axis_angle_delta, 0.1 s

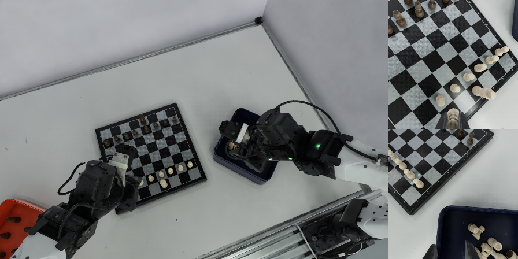R 288 -195 122, 44 44 -78, 70 -72 -1, 29. L 305 89 103, 34 -48 -81, -61 -77 19, 10. Camera 127 -12 771, 36 -14 -92, -36 -93 0

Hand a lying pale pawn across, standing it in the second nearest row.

right position: -0.4 -3.6 -2.4; rotation: -0.61 0.72 -0.33 14.7; gripper: 2.9
left position: 0.7 2.2 -2.8; rotation: 0.88 -0.37 -0.31 9.6; gripper: 0.0
